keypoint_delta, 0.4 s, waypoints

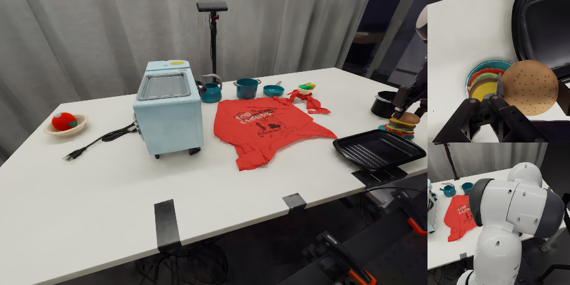R 629 311 502, -6 99 -9, -100 -6 1, 62. Camera 404, -2 62 78, 100 3 0

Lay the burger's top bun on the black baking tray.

R441503434503497520522507522
